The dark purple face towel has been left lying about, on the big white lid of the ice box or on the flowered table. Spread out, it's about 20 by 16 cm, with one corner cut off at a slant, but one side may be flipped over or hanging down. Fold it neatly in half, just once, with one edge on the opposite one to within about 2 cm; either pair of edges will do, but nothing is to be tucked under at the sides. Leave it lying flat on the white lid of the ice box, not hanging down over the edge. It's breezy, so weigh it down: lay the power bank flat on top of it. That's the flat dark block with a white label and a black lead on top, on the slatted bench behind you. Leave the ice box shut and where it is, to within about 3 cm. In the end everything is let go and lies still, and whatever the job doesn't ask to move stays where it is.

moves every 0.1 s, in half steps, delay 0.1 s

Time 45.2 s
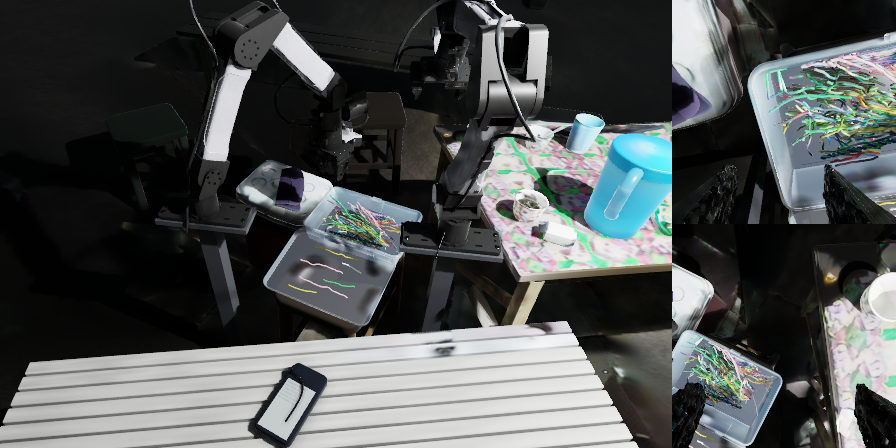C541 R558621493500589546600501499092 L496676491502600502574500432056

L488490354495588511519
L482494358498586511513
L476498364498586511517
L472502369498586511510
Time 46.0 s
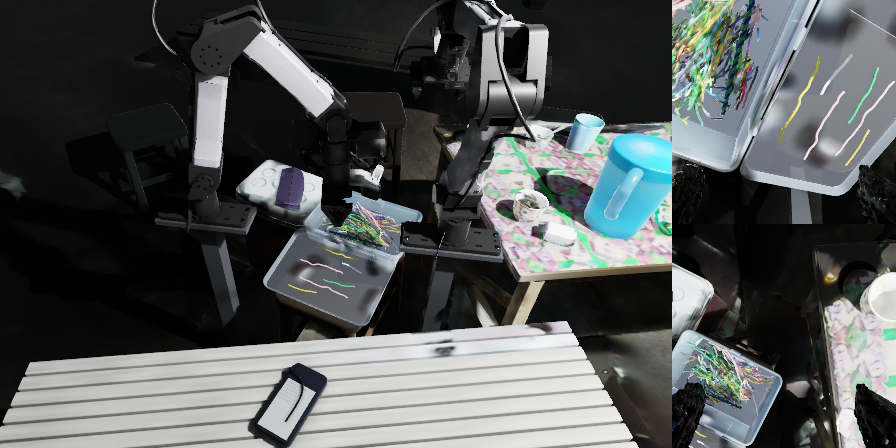C541 R558621493500589546600501499092 L499671446503600501491502400091

L455512393502586511500
L456514395502586511500
L456514395504588509500
L458514395504588509500
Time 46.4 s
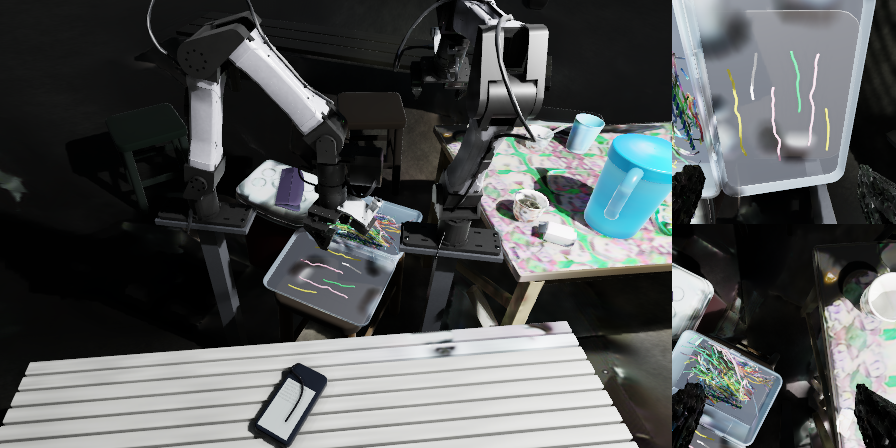C541 R558621493500589546600501499092 L497670427503600501448502414091

L462516390506588508500
L470516388506586508500
L474522380507586510500
L471530378509586510500
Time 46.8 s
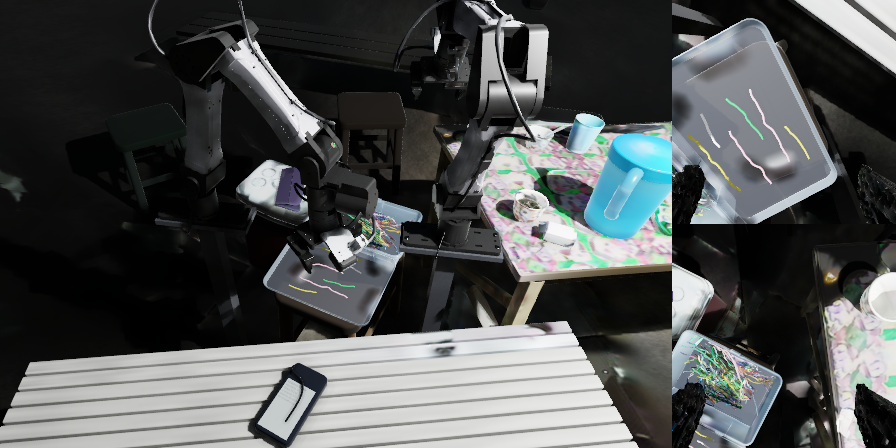C541 R558621493500589546600501499092 L494669406505600499416504446091

L463538370511588512500
L458540367512588511500
L452546361511586509500
L447548360513584508500
